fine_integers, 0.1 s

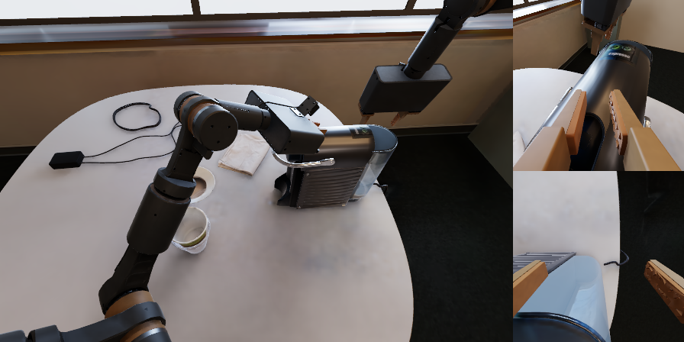R 714 -299 208, 21 1 -98, 7 -100 0, 72. L 634 -127 255, 41 -79 -46, -88 -47 1, 16. Base. Head 0 50. Camera 231 0 593, 64 0 -77, 1 -100 0
71398,-29931,20821,-31195,-1037,-3319,7197,63429,-12693,25522,19685,-11799,11959,1623,0,0,0,9,8720

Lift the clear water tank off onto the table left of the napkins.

71398,-29931,20821,-31195,-1037,-3319,7194,63495,-12662,25202,19627,-11758,12058,1610,0,0,-1,5,8712
